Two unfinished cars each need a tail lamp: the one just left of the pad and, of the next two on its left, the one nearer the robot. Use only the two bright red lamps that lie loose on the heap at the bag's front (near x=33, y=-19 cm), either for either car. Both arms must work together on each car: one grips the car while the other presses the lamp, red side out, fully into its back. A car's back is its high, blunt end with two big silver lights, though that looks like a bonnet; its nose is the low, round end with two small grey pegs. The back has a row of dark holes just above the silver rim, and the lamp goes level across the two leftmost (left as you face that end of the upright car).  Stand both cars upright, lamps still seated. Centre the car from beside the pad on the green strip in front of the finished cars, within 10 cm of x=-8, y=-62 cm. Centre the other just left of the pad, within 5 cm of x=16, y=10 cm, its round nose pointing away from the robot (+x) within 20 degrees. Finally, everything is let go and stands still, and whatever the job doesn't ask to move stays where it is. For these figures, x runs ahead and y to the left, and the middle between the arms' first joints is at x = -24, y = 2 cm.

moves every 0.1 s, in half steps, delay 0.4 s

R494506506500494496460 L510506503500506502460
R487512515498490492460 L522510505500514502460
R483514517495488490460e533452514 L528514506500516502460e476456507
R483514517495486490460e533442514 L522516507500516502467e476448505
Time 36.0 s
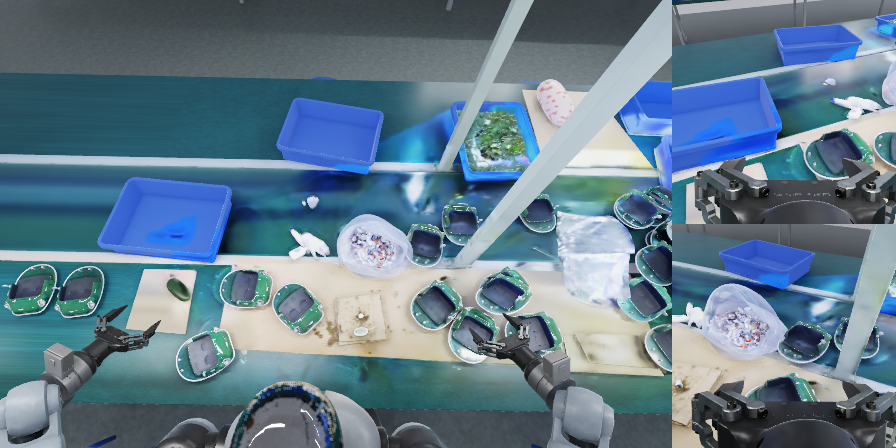C563 R602743299474561575594498534103e593711159 L375739305531556577592502461103e378713162

R485516513496488492460 L520518503498514502479
R487514515498488492465 L520516503500514502489
R487516515497488490481e527464521 L524514505500514504500
R485516517495488490492e529458524 L526516507500516504500e479476517
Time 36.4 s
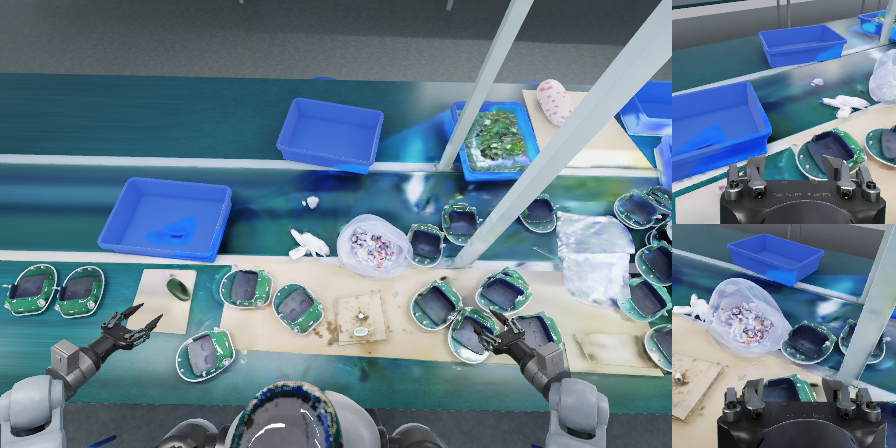C563 R600745302472563572591494540057e597707161 L380740307537556574588504453058e376710163

R485516515495488490500 L526514507500516502500e477474519
R487512515498488492500 L522516503498514502500
R487514515498488492500 L522514503500514502500
R487516515497488490500e524474529 L524514505500516502500
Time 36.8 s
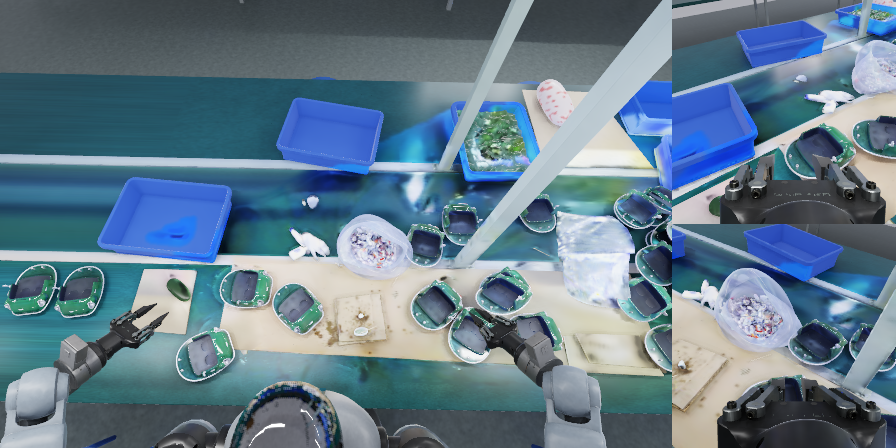C563 R597747305470566569587489548017e602701165 L384743308543556570583507444042e372706166

R483516517497486490500e526470531 L524516507500516502500
R485514517495486490500 L524516507500516504500
R489512515496490492500 L520514505500514504500
R489512515498490492500 L522512505500514502500
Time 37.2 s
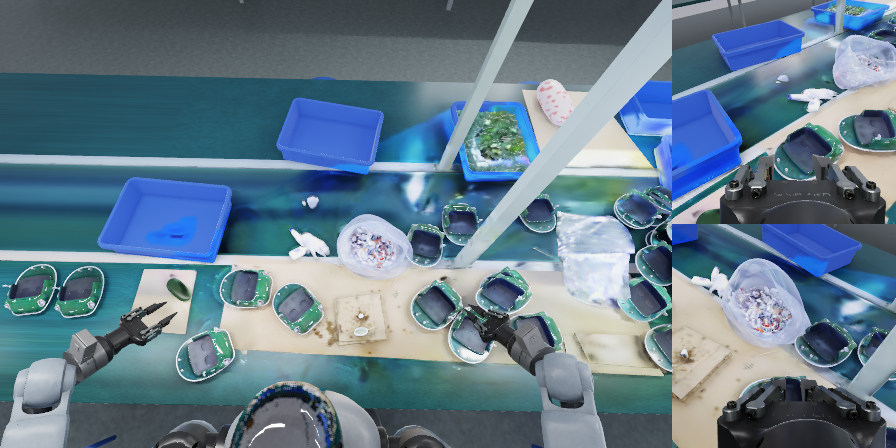C563 R594750309469569565581484556016e607697171 L390745309550557566576508435042e368702170

R487516515497488490500 L524514505500514502500
R485516517497486490500 L524516505500516504500
R485514517495488490500 L524516505500516504500
R487512515498490492500 L522514505500514502500
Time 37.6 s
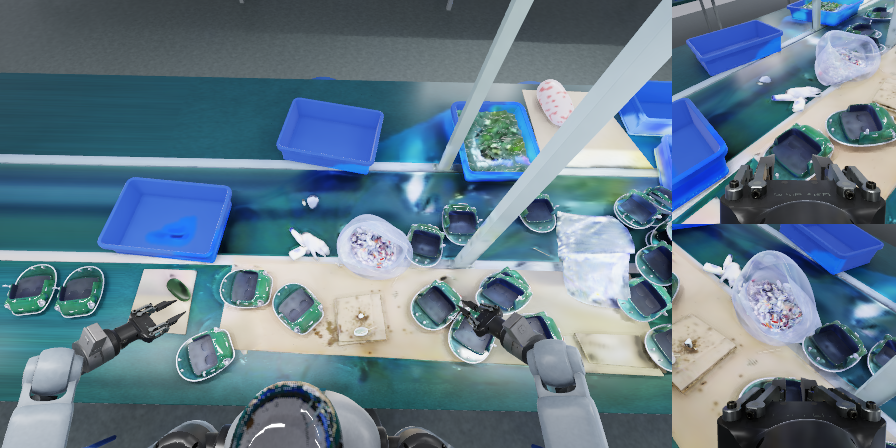C563 R591752312468573561575480563016e612693177 L395748310555558560568510427042e364701175

R487512515498488492500 L522514505500514502500
R487514517495488490500e518482539 L522514507500516502500
R485514519497488490500e518482541 L524514507500516504500
R487516517497486490500 L522514507500516504500
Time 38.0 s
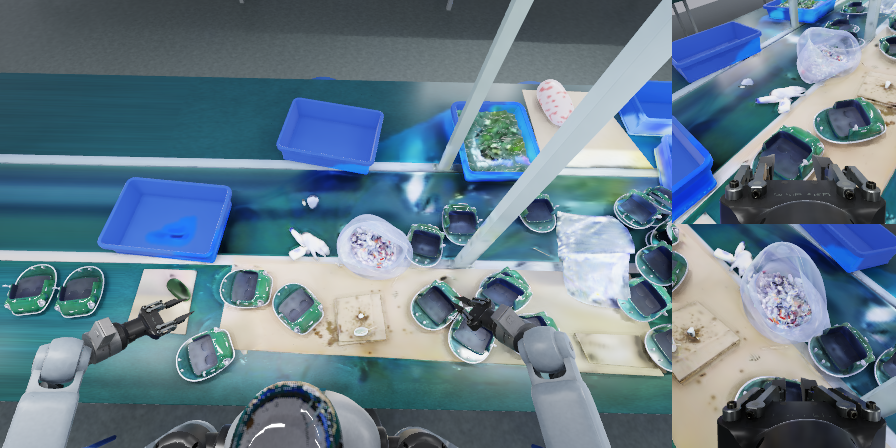C563 R588755316468576557568477570016e616691184 L400751311560559554559512421042e360700180

R489514515498488492500 L522512505500514502500
R487512517498490492500 L520512505500514502500
R487514517497488490500 L522514505500516504500
R485514517495486490500 L524514507500516504500
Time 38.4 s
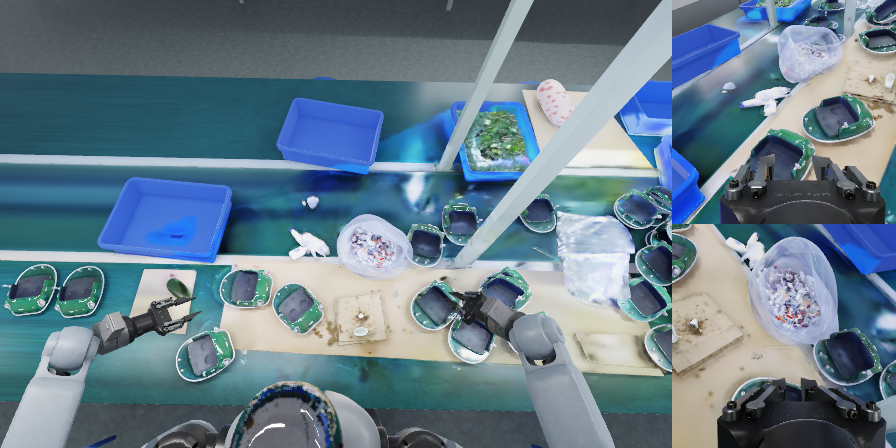C563 R585757319468579552559474576016e619689191 L405753312565560547550514414042e356699187

R485514517495488490500 L524514507500516502500
R489512517498490492500 L520512507500514502500
R487512515498488492500 L520512507500514504500
R487514517497488490500 L522514507502514504500
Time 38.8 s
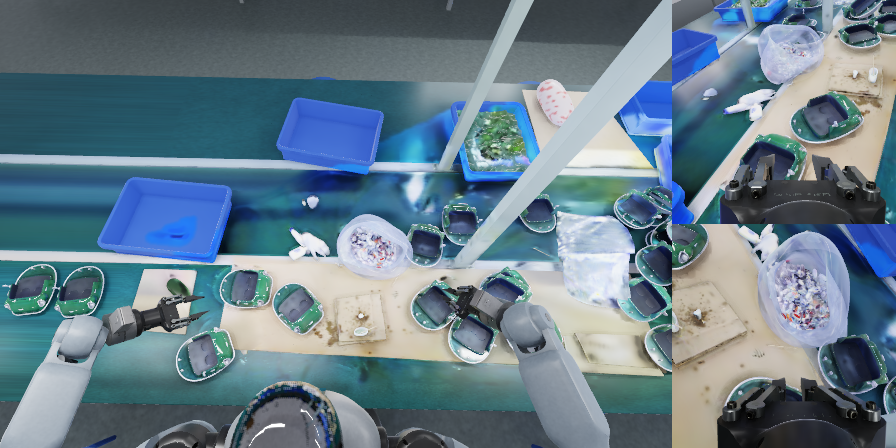C563 R582759322469582549552472581016e622689198 L409755313568561541541515410042e353698193

R485514517497488490500 L524514505502516502500
R485514517496488492500 L522514505500516502500
R489512517498490492500 L520514505500514504500
R489512517497490490500 L520514507500514504500
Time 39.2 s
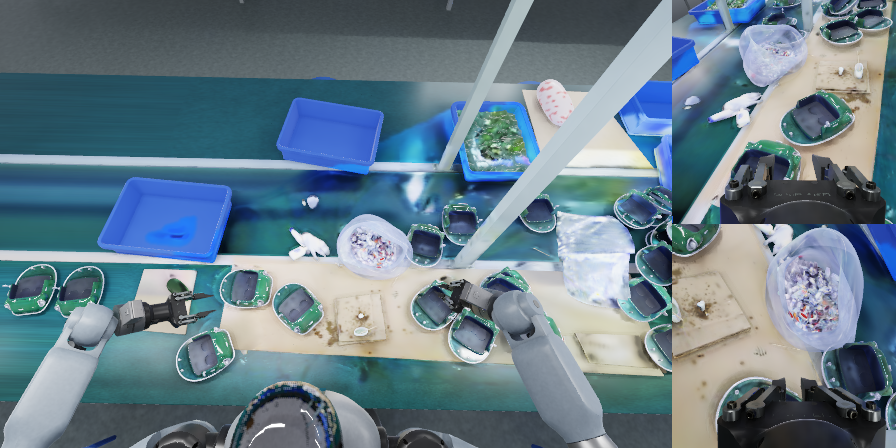C563 R579762326470585544542470586016e624689207 L415758315571562533530516406042e350696201

R487514517495488490500 L522514507500514504500
R483514519495488490500 L524514507500514504500
R485514519497490490500 L524516505500514504500
R485512517498490492500 L522516505500514504500
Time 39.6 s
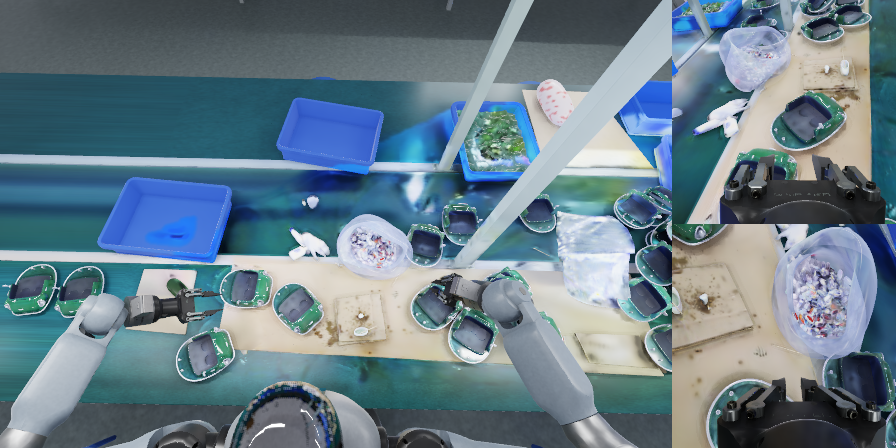C563 R576765329472587540532469590016e625689215 L420760316573563526519518403042e348695210

R485512517496490492500 L522514505498514506500
R485514519495490490500 L522514507498514506500
R485512519497490490500 L524514507500514506500
R485512519497490490500 L522514505500512506500
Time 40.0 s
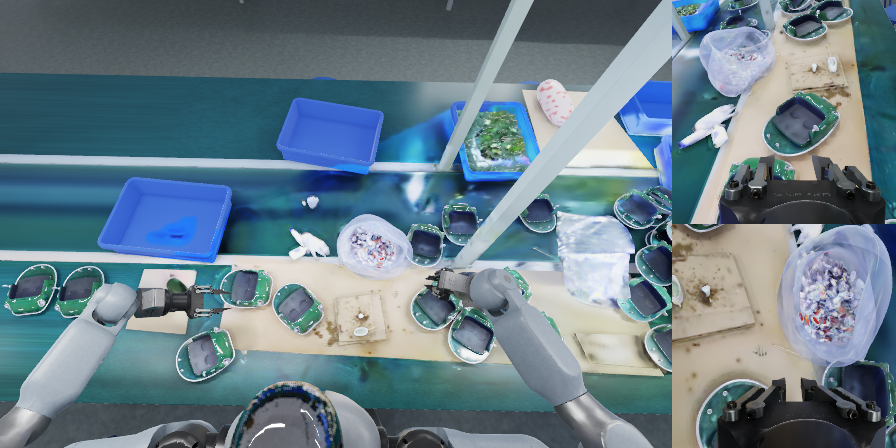C563 R573767333475590536523469592016e626689223 L424762317573565520509519402042e347693217

R485512519495490490500 L524514507500512506500
R489508513498494494500 L514510505500508504500
R491508515498496492500 L514510505500508504500
R489510517497494490500 L518512505500510506500
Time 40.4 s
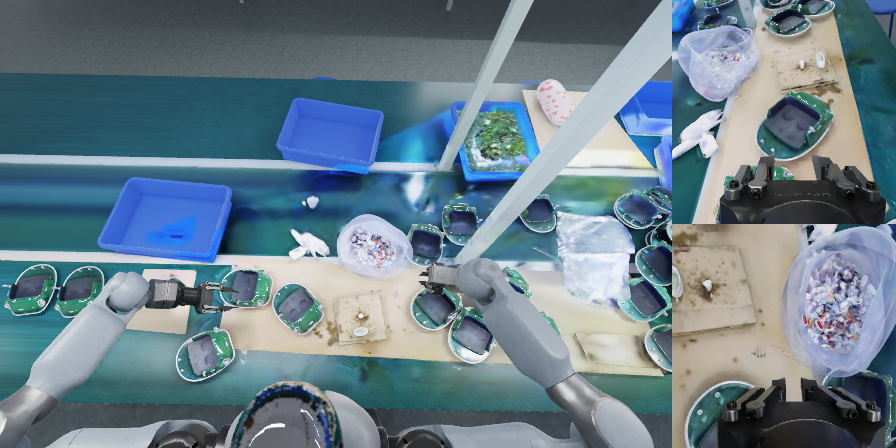C563 R570769336478592532514470594016e625689232 L429765319572568512499519402042e346691227

R479508519497490490500 L526512507500514506500
R485510519495492490500 L524512507498512506500
R483510521495492490500e485488551 L522514507498512508500
R489508517498494492500e488486539 L516512505500510506500
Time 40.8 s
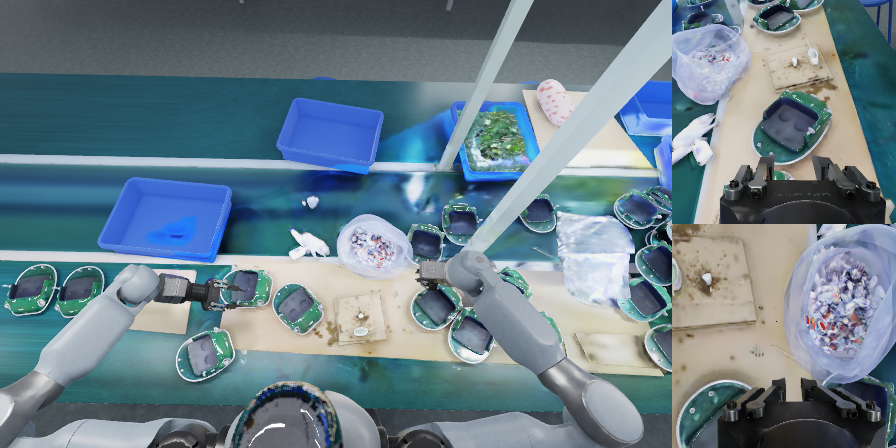C563 R567771340483594529506472596016e624690241 L434767320570571507490519402042e347690235

R491506517498494492500 L518510505500508506500
R489508519497492490500 L520510507500508508500
R483510521497492490500 L525510509500512508500
R483510521497492490500 L525510509500512508500
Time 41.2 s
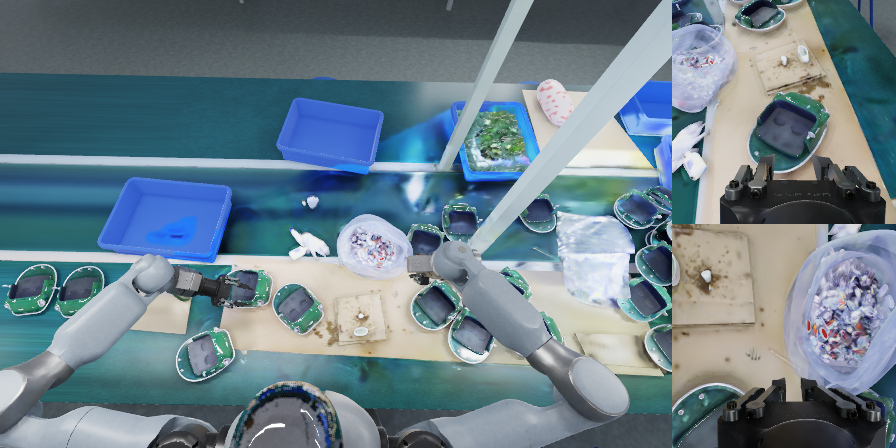C563 R563773343488596525498474597016e622689251 L439769321567574501480519404042e348688244

R485510519495492488500 L523510509500510508500
R487508519495494490500 L520510507500508506500
R487508519498494492500 L521510509500508506500
R489508519497494490500 L523510511500510508500
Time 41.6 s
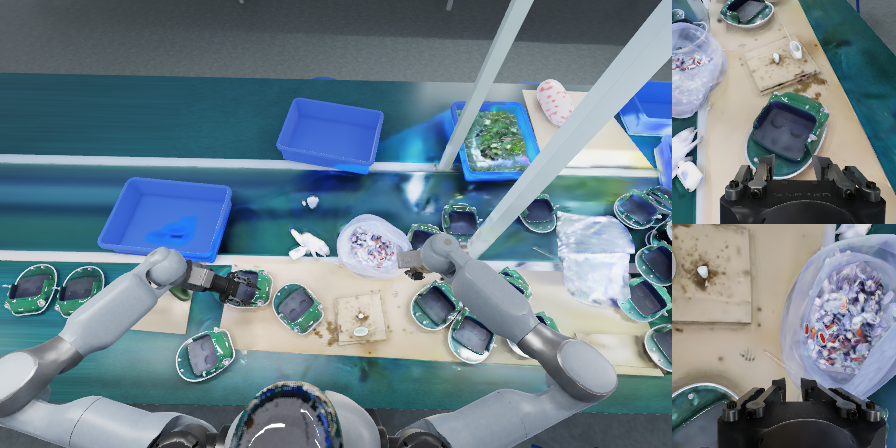C563 R560775346492597523492476597016e619688258 L443771322564577497474518405042e350687251

R485508519497492490500 L525508511501510510500
R483508521497492490500 L525510511501510510500
R485510519497492490500 L525508511500510508500
R485508519497494490500 L523508511500510508500
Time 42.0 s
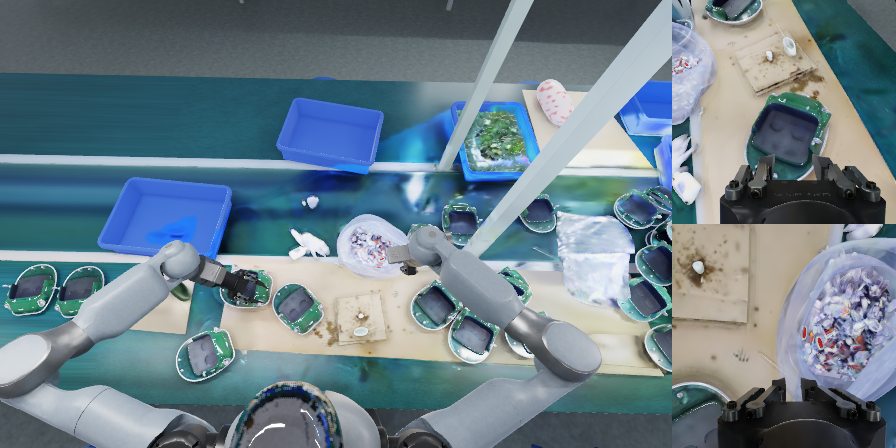C563 R556777350498598520484480597016e614687267 L449773324559580492465516408042e353686260

R487508519495494490500e468480540 L521510509500510508500
R487510521495492490500e466478540 L523510509500510508500
R489508523497492490500 L525510511501508510500
R489510521497494490500 L525510511501510510500
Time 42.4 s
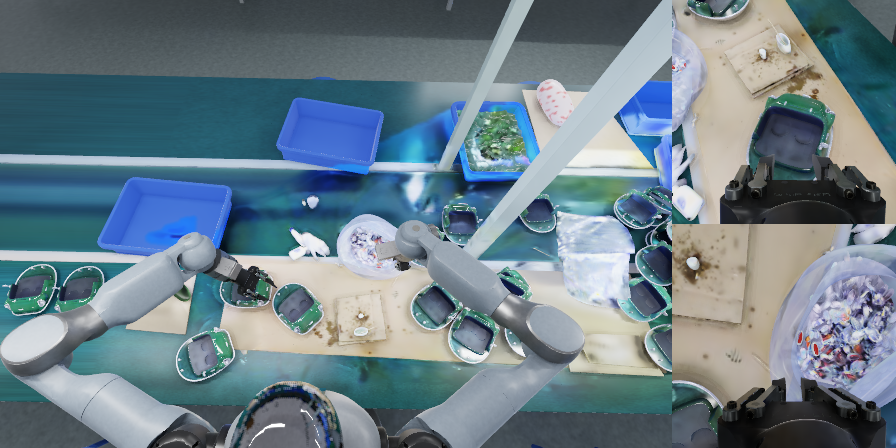C563 R553778353503598519478482596016e610686274 L454774325554583488459515410042e358684268

R487510519497494490500 L525508511500510508500
R487510517497492490500 L523508511500508508500
R491514515498494492500e468484530 L523508511500508508500
R493518514498494492500e468484528 L523508511502510508500
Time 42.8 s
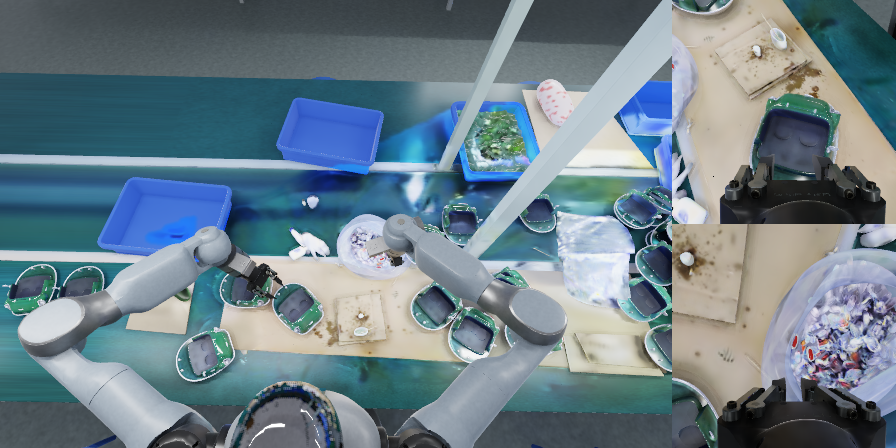C563 R550781358509598516471487595016e602683283 L459777327547587485451512414042e364683278

R497516518498494492500 L523510511502510508500
R495514516498496494500 L523510509500510508500
R497516514498496494500 L521508509500508508500
R495518510498496494500 L519506511500506508500
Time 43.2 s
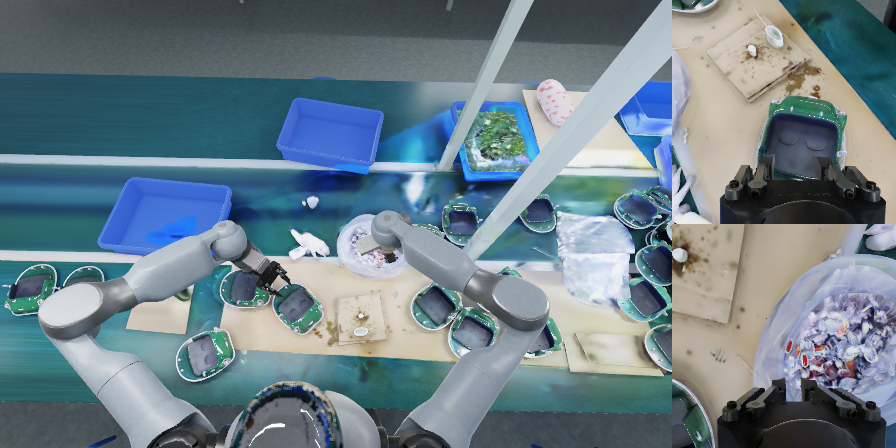C563 R547783360514598514466491594016e596682289 L465778329541589482444509418042e370682285

R496516508498496494500e475490517 L515506509500506506500
R498514506e479488513 L515506509500506506500
R502510508500498496500 L512506507500506506500
R500510508 L512506505500506504500
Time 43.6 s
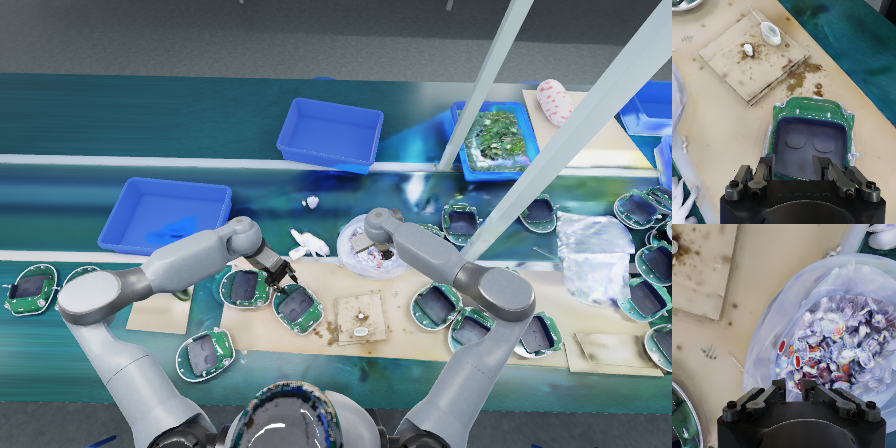C563 R545786364518597514462494592016e591681293 L469780330535592480438506422042e377681292

R498512506500498498500 L508506506500504504500
R500514504 L508504506
R500512504500498496500 L508504504500504504500
R500510504e484494509 L508504504
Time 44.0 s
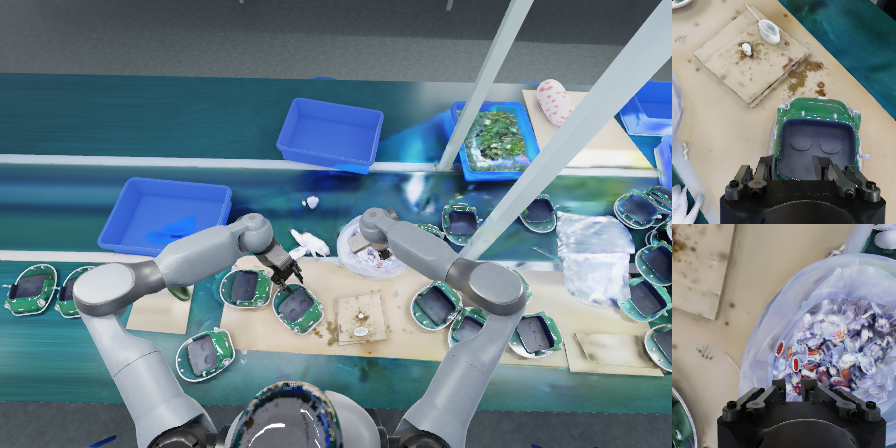C563 R544788365520597513460496592016e587681296 L473781332530593479434504425042e382680296

R498510504 L508504504500504504500
R502508506500500498500 L506504504
R502506506 L508504506500502502500
R500510504498498498500 L506504506500502504500
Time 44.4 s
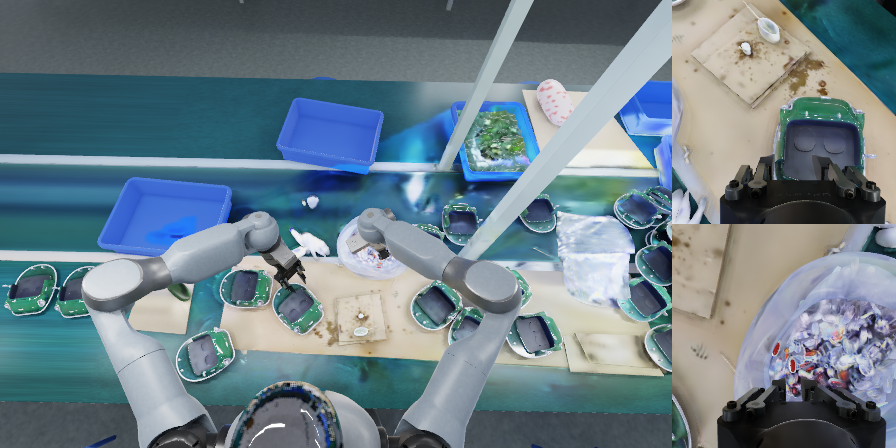C563 R544790366521597514459496591016e586681297 L474782332528593478433503426042e385680298

R500512502 L506504504500504504500
R500510502 L506504504
R502510504500498498500 L506504504500504502500
R500510504e484496509 L508504504500504504500e523486511
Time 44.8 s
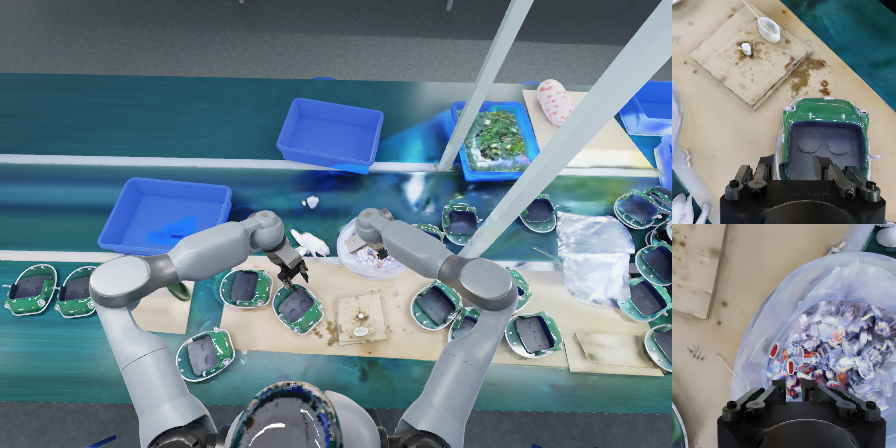C563 R544792367522597513459497591016e583681298 L476782333526594478431502428042e388680300

R498510502498498498500e484494509 L506504504e521484509
R502502504 L500500504
R502498504
hold
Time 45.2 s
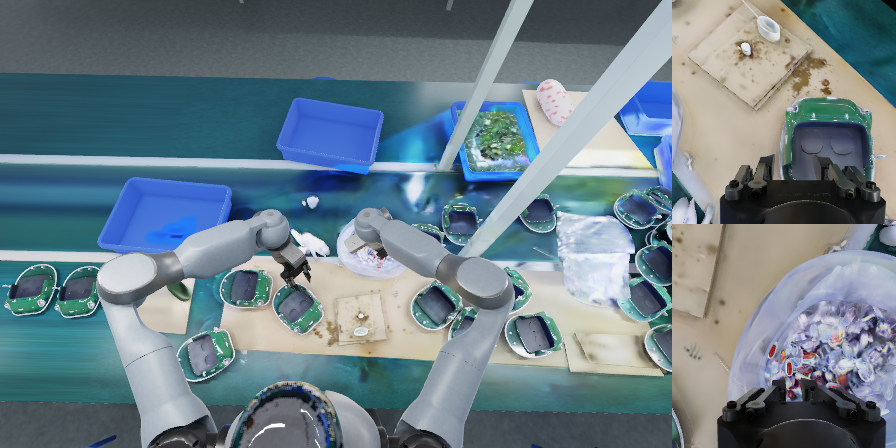C563 R544794367523596513458498591016e582682299 L478783333523595477429500430042e391680302

hold
hold
R504508500 L502512500
R506516500 L506524498
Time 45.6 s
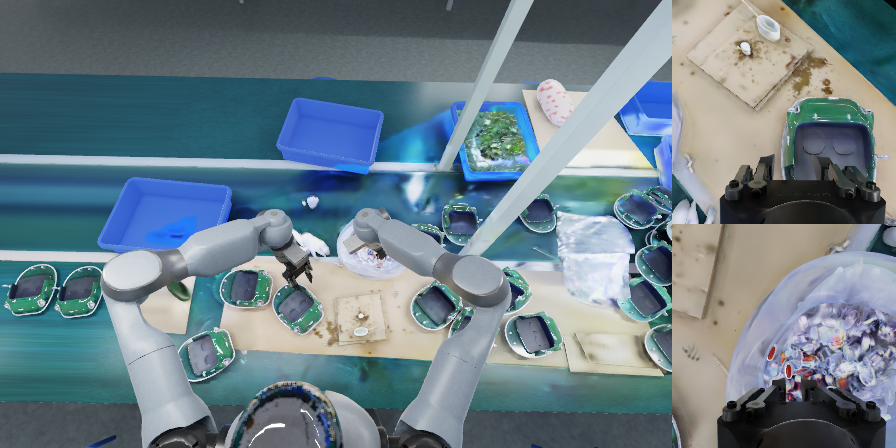C563 R544794368523596513457499590016e580681300 L479783334522595477429500430042e394679303

R508524500502498498500 L506530494500502502500
R508524498 L504530494
R506522494 L504526498
R504516496 L502520498
R506516498 L502518498
R506516500 L502520496
